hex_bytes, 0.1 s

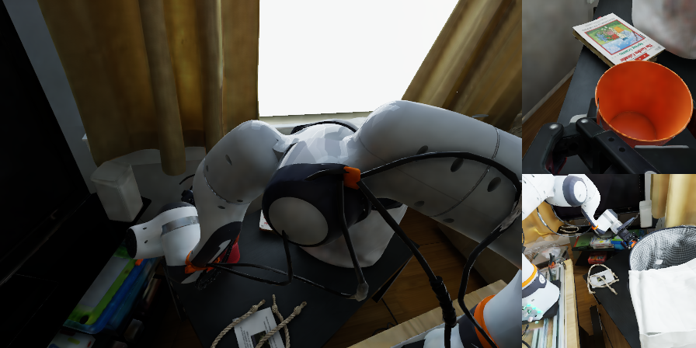R -67 688 564, 59 53 61, 72 0 -70, 78. Camera 859, 4 62 78, 100 -6 0

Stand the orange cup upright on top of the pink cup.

7FD7FD7FC8008008007C4
